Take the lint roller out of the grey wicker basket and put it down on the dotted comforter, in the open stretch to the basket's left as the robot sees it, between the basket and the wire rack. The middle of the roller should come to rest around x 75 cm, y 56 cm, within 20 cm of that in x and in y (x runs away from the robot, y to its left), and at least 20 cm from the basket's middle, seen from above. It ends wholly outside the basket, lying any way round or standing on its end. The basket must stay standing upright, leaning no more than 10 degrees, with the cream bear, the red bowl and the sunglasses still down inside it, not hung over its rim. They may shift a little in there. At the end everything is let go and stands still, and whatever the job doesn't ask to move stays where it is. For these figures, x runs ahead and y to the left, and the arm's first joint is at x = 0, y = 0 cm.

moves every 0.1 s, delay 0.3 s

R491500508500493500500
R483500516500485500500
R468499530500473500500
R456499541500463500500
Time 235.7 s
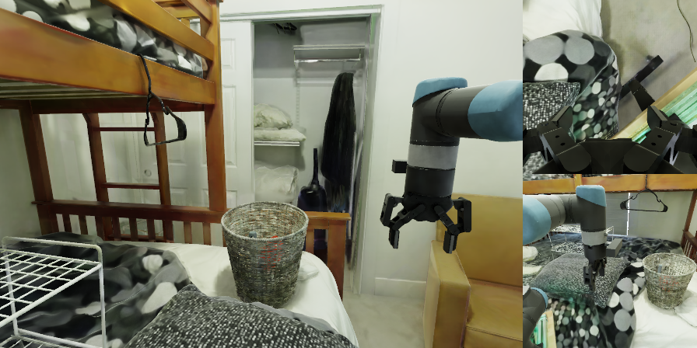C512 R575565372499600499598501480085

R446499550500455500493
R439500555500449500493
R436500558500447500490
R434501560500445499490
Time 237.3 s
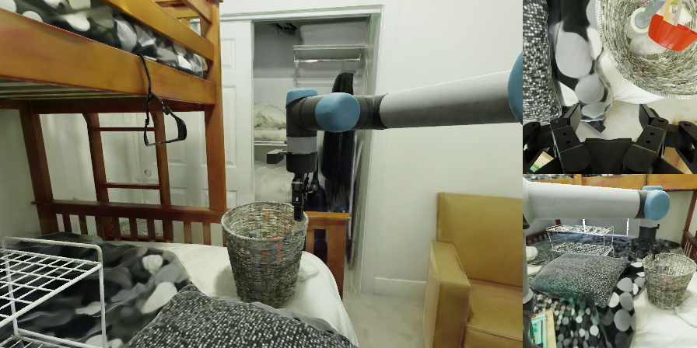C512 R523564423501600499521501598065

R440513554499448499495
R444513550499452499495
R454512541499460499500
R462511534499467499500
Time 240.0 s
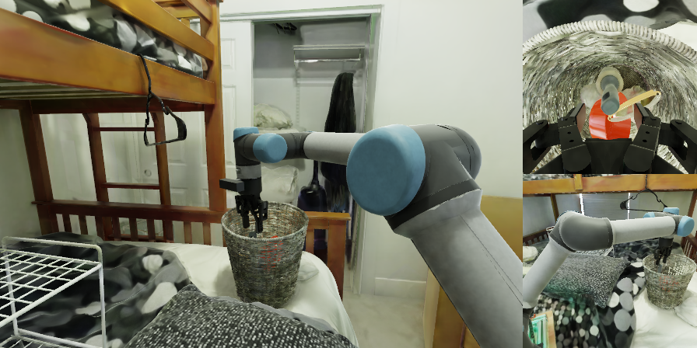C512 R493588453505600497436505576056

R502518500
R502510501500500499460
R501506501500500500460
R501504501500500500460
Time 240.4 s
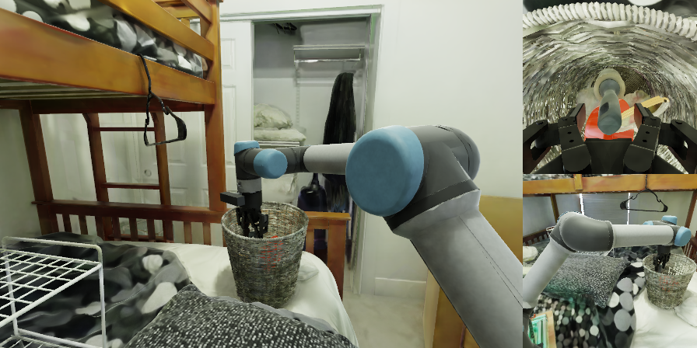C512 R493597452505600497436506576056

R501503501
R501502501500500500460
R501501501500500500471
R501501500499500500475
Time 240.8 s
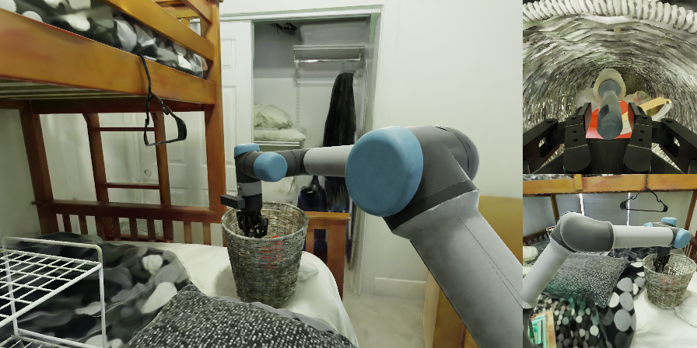C512 R493599452506600497436506576036

R501501500499501500475
R501501500499501500475
hold
hold
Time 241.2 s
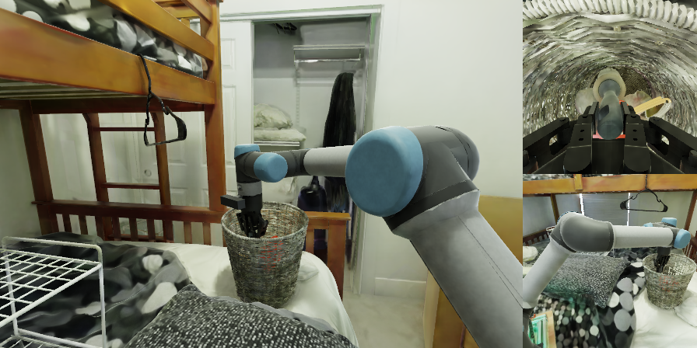C512 R493599452505600497436506577025

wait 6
R497495496501500498490
R494489493502500497490
R492477491502500497490
R490466490503500497490
R491451492
R493439493
R497422497504501501490
R501408499505501503490
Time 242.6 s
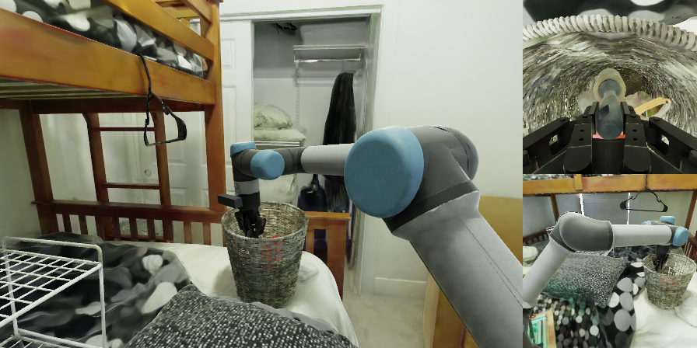C512 R492596451508600498436507577025

R504396499506502506490
R506387498506503509490
R507382496506504512490
R508379494507505514490
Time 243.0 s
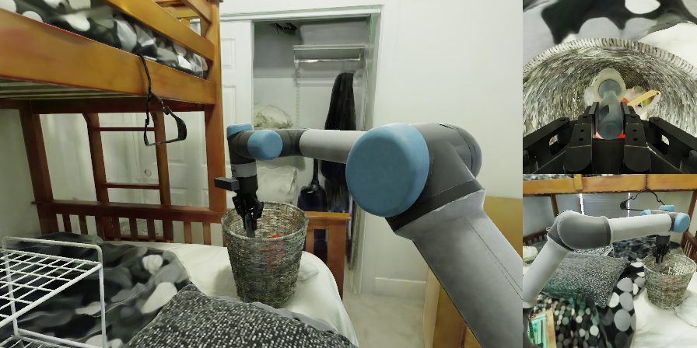C512 R491581450508600500436505577025

R506379491506506518490
R504381489506507521490
R496394486504508525490
R490407484502508527490
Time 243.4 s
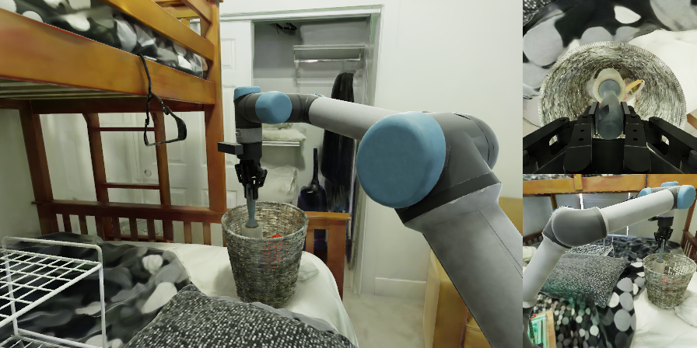C512 R492556450500600504439497579025

R477434480499507530490
R466457477497507532490
R462480477496506530490
R461497478495505527490
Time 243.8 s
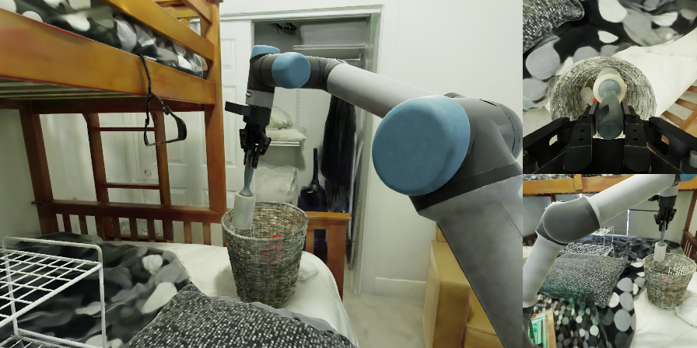C512 R491532447482598508446483582025

R471501483497503519490
R481501488498502512490
R490498492499501507490
R496495495500500504490
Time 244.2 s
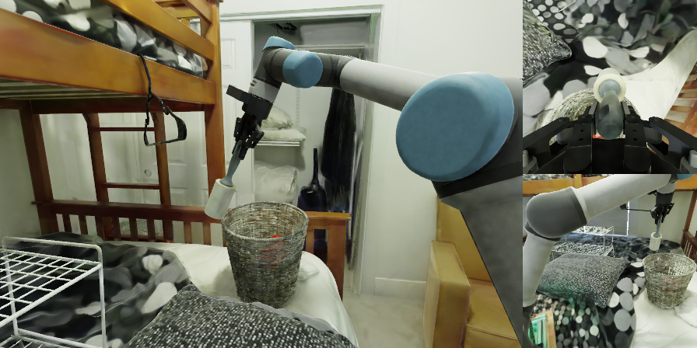C512 R482527443459591507455474585025

R498493496
R500493497
R500493498
R501495499
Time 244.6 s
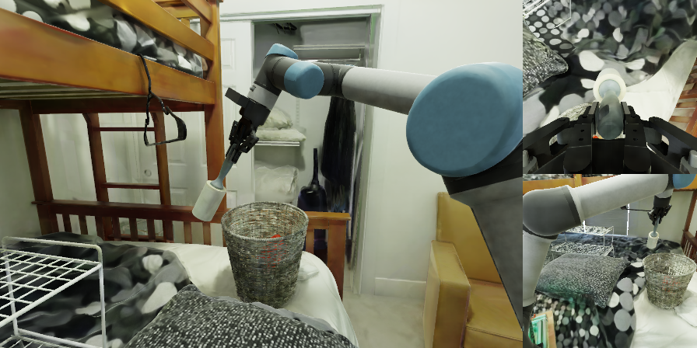C512 R479529441452588506458472586025

R501496500
hold
hold
hold
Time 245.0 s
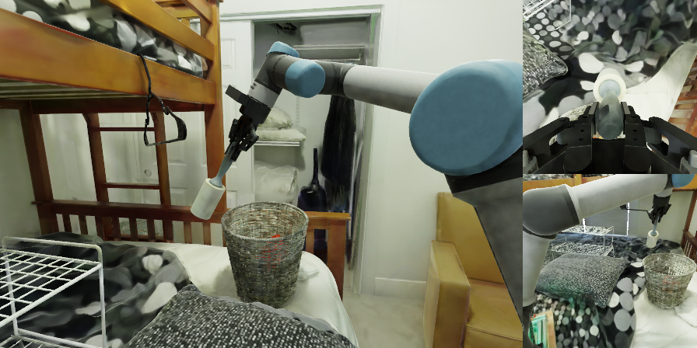C512 R479527440451587506458471586025

hold
hold
hold
R500502500
R500502500
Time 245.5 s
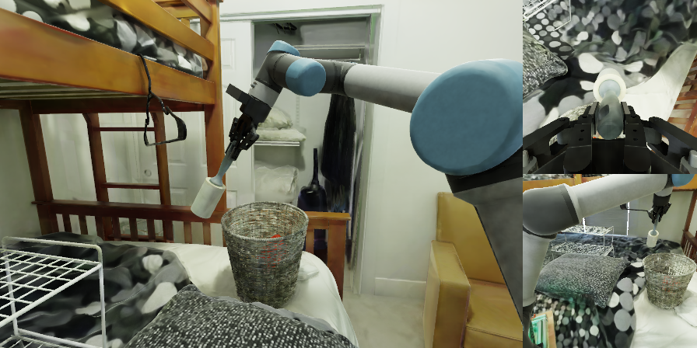C512 R479526440451587506458471586025

R499502500
R489514496498500503490
R479525492497500507490
R463543484495501513490
R449557478493501519490
R438566471493501522490
R431571467492500524490
R427572462492499524490
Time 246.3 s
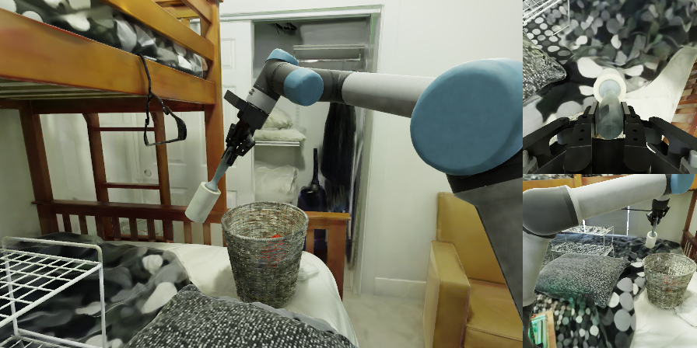C512 R475532439447585505460470587025

R424574460493499523490
R421572457494498520490
R418570456495497517490
R414564453496496512490
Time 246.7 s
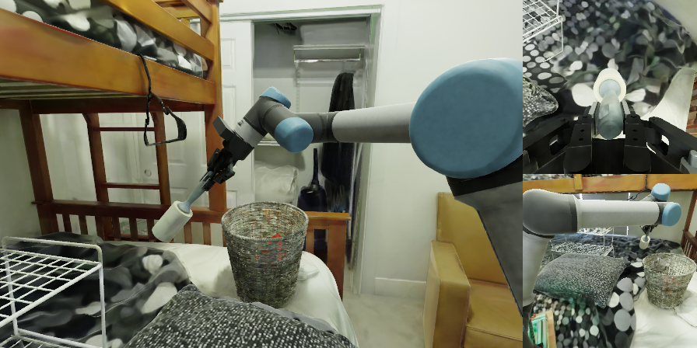C512 R459548433432573501467468589025

R411559451498496509490
R409554450499495504490
R407549449500494500490
R407548448500492495490
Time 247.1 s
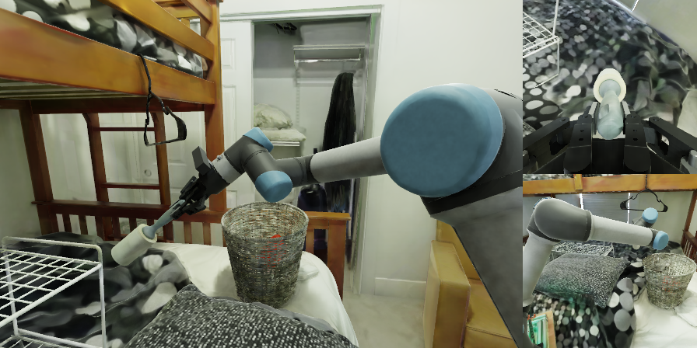C512 R439564424422562497470467589025

R407549448500491492490
R414552450498489489490
R420555453497488487490
R436554460496488486490
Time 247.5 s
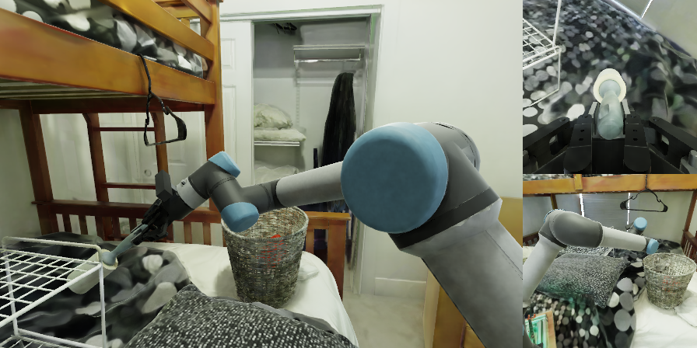C512 R417576412421561493466467588025

R449552467496488487490
R472545481498489487490
R490538493501490488490
R508532506506491487490
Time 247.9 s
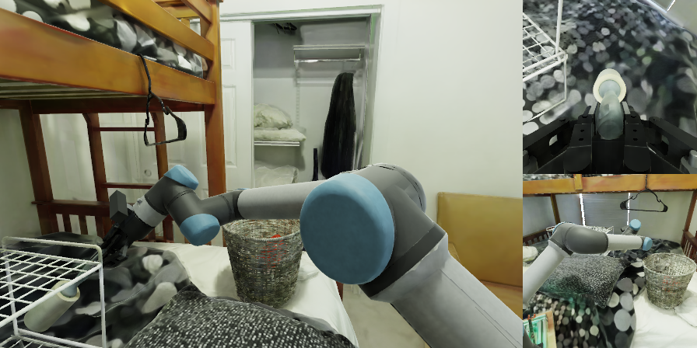C512 R397589402429569484455472585025

R521528516509491487490
R530527523513491486490
R535527528516491485490
R537529530518490483490
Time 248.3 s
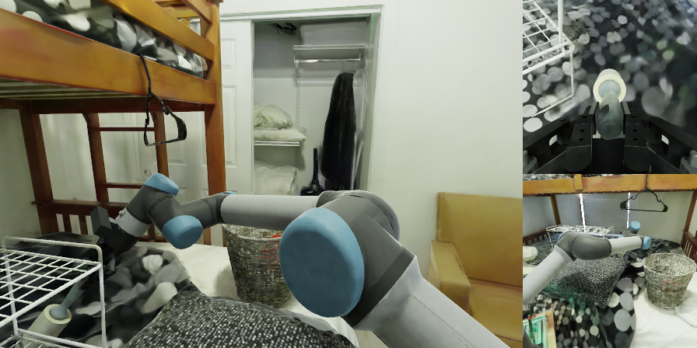C512 R393598400438576479445477580025

R538531530519489482490
R536532528519488481490
R534532526518487481490
R530532523517486482490
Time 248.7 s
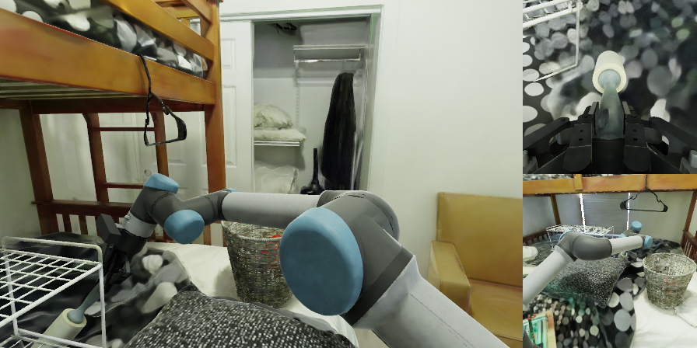C512 R401605406450585485436475573025

R527532520516485482490
R524530516514485483490
R521528513512485484490
R517525510510487486490
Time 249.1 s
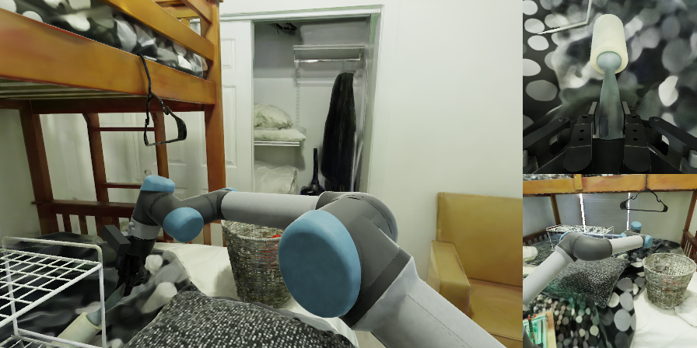C512 R409612413465593494425475562025

R514522508508488487490
R510516505506492491490
R506511503503495494490
R504508501502497496490
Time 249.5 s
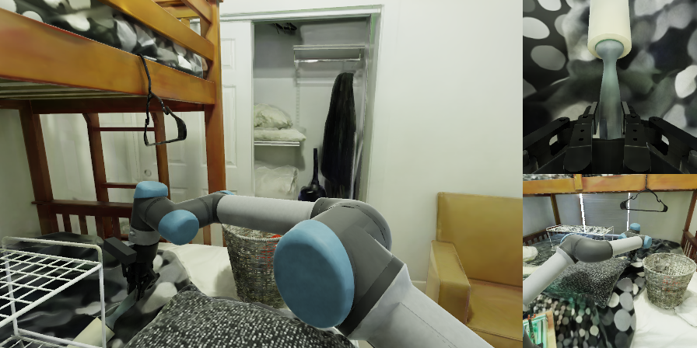C512 R415618416478597501416480550025

R502506500
R501505499
R501505499
R501504499
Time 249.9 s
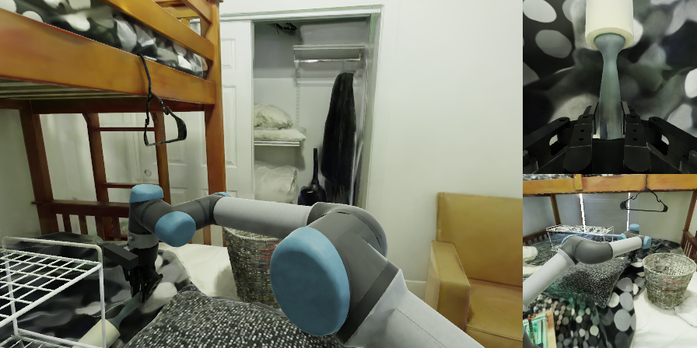C512 R416620417483598504412483544024

R500504499
R500503499
hold
hold
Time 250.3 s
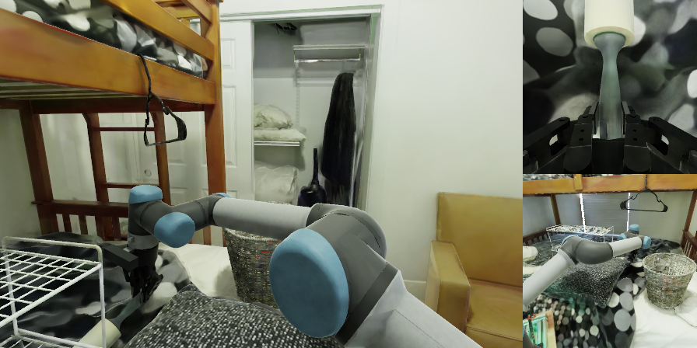C512 R417621418484599504411484544024

hold
hold
hold
R500499500500500501526
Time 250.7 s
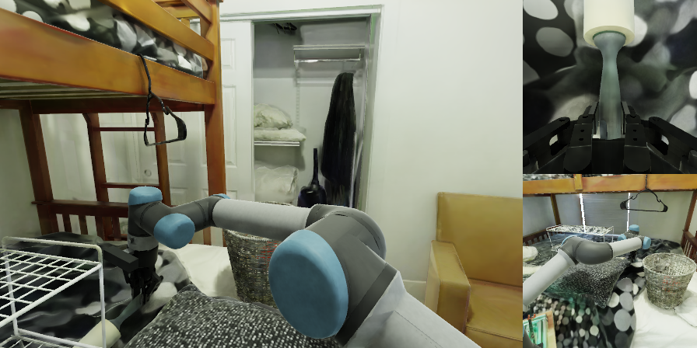C512 R417622417484599504411484544024

R500499500500500501526
R500499500500500501526
R500497500500500501526
R500495501500500500519
R500495501500500500505
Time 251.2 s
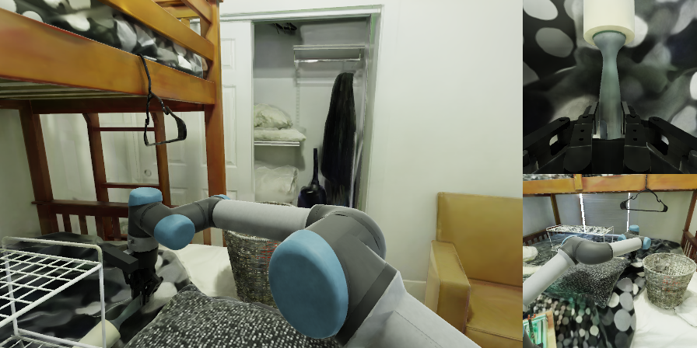C512 R417622417484599504411484544028

R500495502
R500496502
R500497501
hold
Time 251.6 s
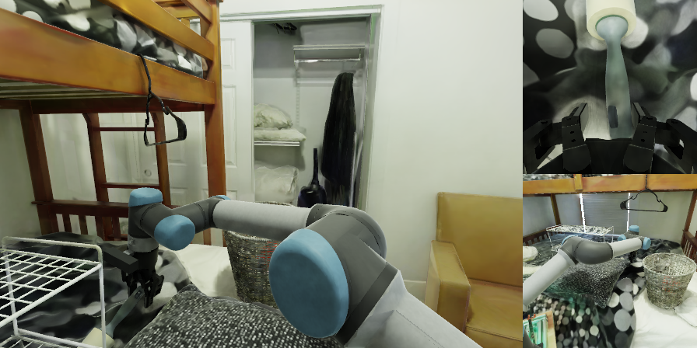C512 R417622417484599503411484544050

hold
hold
hold
R500488499500500500506
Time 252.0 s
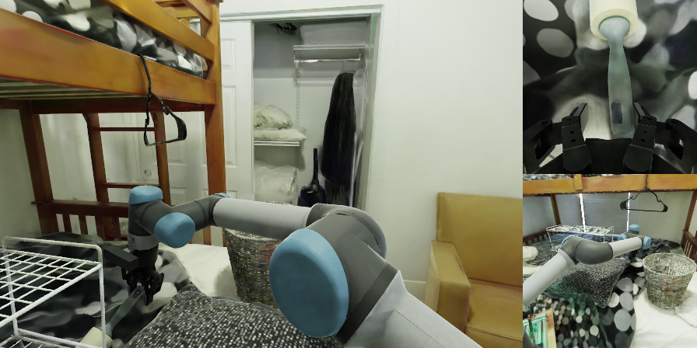C512 R417621417484599503411484544050

R501473498500500500506
R502455496501500501525
R504439494502500501525
R504439492503501502530
R504443491503501502529
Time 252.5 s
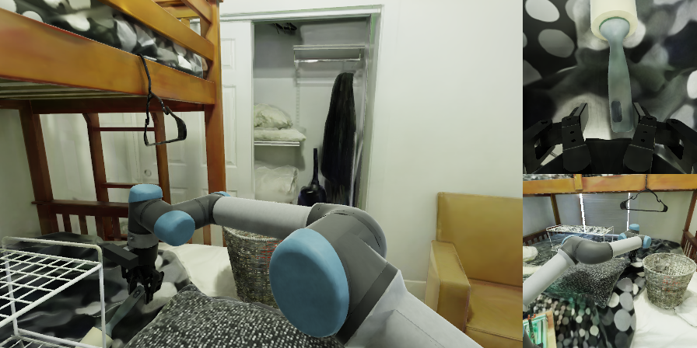C512 R417619417484599503411484544053

R503458493503501502516
R502473494502500501510
R501485496
R500493497
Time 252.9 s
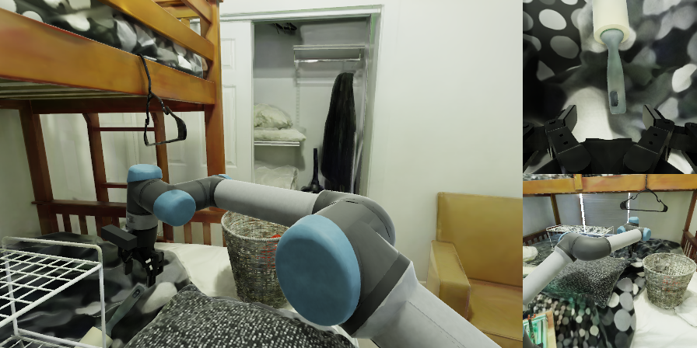C512 R418605416483598506412482544079

R500497497
R500498497
R500498498
R500499498
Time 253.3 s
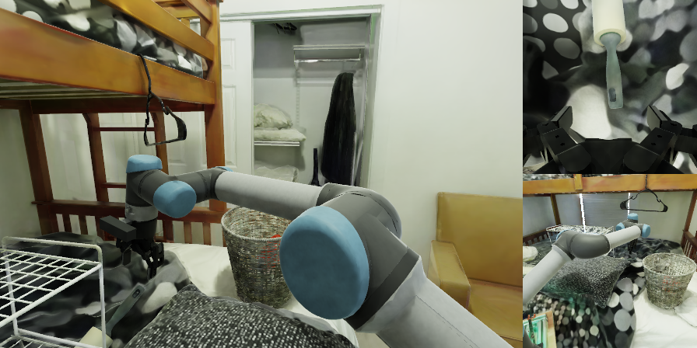C512 R418601415482598507412481543085

hold
hold
hold
hold
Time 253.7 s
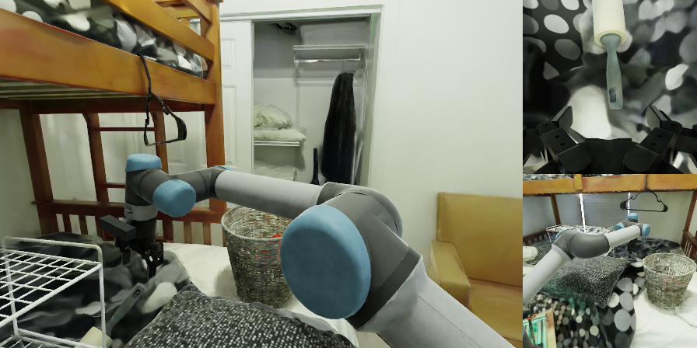C512 R418600415482598507412481543085

hold
hold
hold
hold
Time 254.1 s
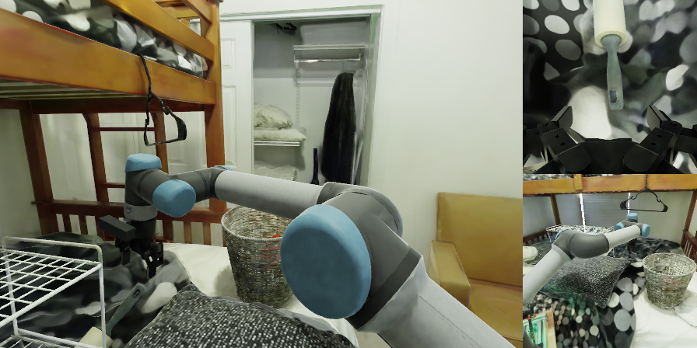C512 R418600415482598507412481543085

hold
hold
hold
hold
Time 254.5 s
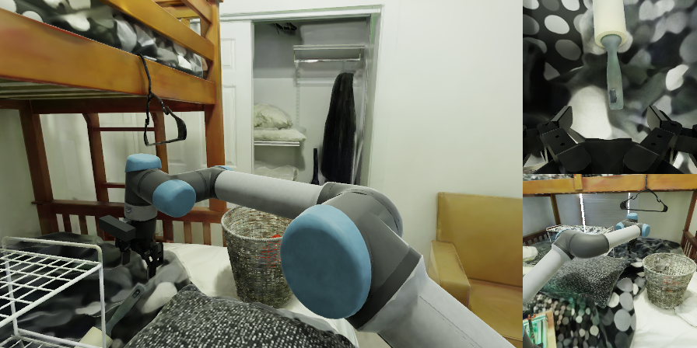C512 R418600415482598507412481543085

hold
hold
hold
hold
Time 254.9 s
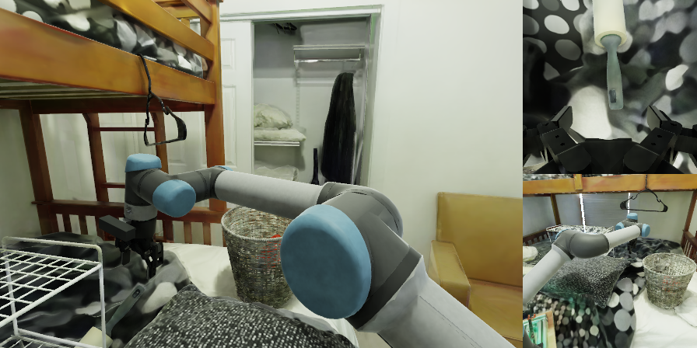C512 R418600415482598507412481543085

done
